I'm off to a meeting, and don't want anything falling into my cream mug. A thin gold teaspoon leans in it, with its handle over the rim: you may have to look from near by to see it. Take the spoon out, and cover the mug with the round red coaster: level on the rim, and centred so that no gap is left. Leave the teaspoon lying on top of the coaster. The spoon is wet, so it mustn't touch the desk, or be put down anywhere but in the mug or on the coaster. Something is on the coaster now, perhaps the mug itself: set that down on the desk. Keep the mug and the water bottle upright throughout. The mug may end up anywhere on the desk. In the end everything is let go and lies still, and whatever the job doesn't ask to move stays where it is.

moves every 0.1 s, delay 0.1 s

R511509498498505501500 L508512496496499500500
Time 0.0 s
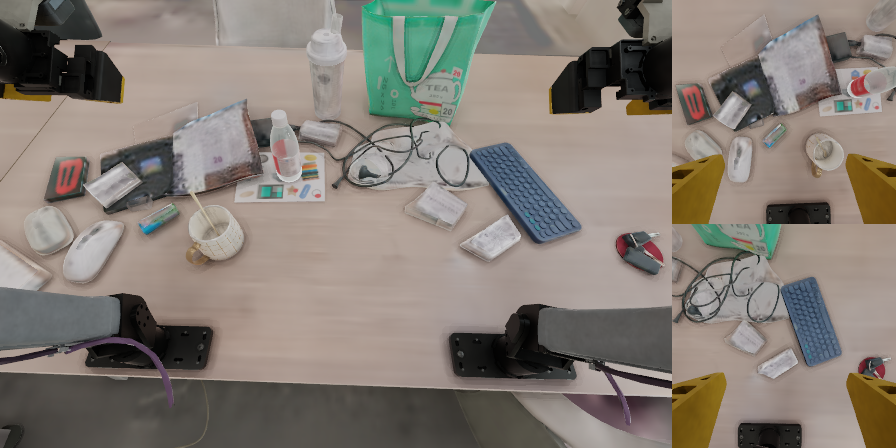C560 R590571332502588547600498500093 L414572340503589546600500495093

R521518496496510503500 L516525493493497500500
R521517496496510503500 L515525492493496500500
R521516498497511503500 L516524490494494500500
R520516500498511503500 L515521490495492501500
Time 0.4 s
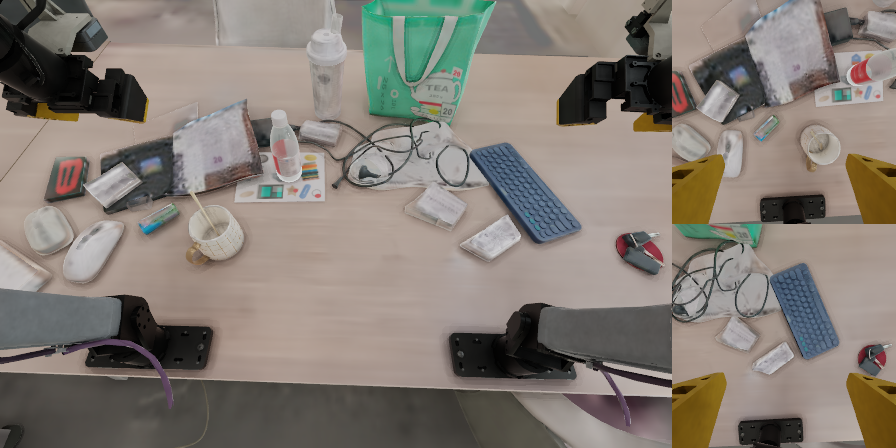C560 R595575330504590542600499492093 L418580339504593538600498493093

R525522499497513504500 L519527488494492501500
R519517500498511504500 L513520491495493501500
R520516500498511504500 L512521491495491501500
R521517500498512504500 L514523491495491501500
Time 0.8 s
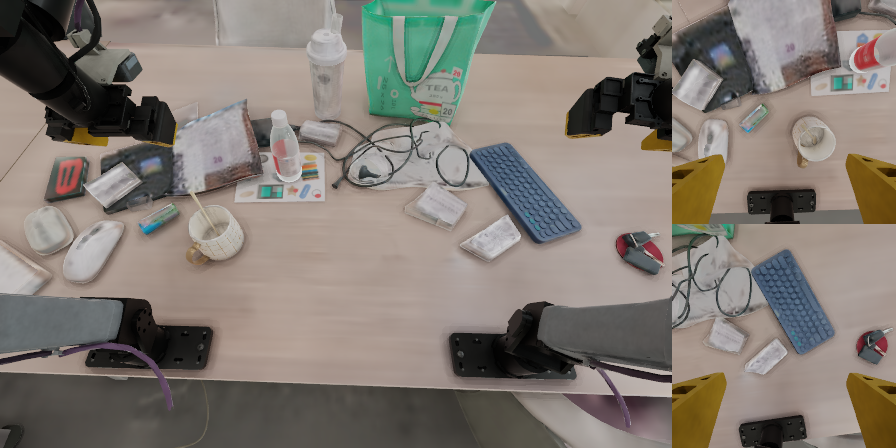C560 R602582329507592538598501481093 L425590336502596529600498497093

R525522498497514505500 L519532488493491501500
R518518500498511505500 L513523490495492501500
R519517500498511504500 L513522491495491501500
R521517500498512504500 L515525492494491501500
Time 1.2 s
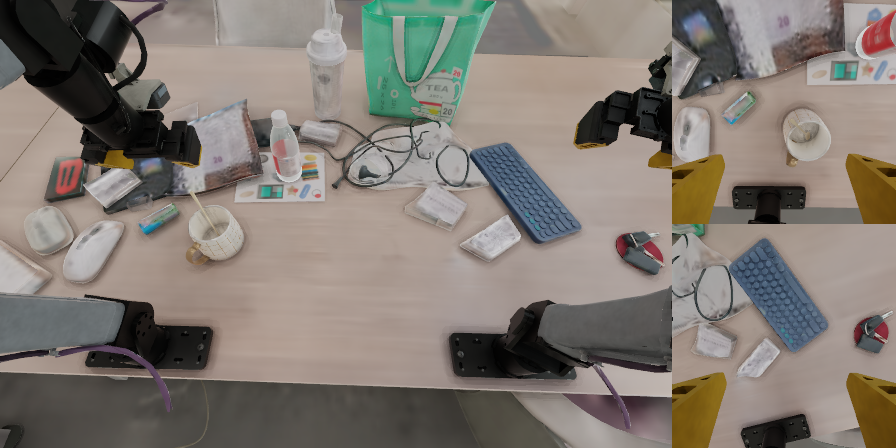C560 R610588327508594533595503469093 L431599332501598521600499502093

R525522498497515505500 L519534488491492501500
R519518499497512505500 L513528490492493501500
R521521498497513505500 L513529491491492501500
R526523497497515504500 L516530491491492501500
